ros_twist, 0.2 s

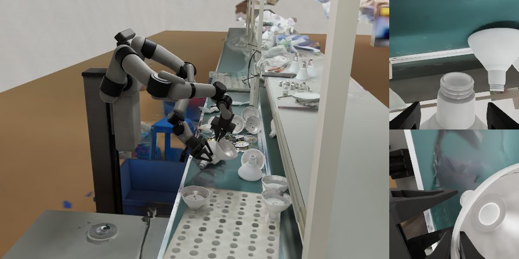R 422 -95 227, -28 25 -93, 93 -19 -33, 6. L 388 -99 142, 74 10 -66, 0 99 15, 49. Camera 482 -1755 879, -9 93 -34, 100 10 0

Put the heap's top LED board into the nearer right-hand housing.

right_twist: {linear: {x: 0.000, y: 0.000, z: 0.000}, angular: {x: 0.00, y: 0.00, z: 0.00}}
right_gripper: {position: 0.000}
left_twist: {linear: {x: -0.037, y: 0.028, z: 0.059}, angular: {x: -0.21, y: 0.01, z: 0.25}}
left_gripper: {position: 0.049}
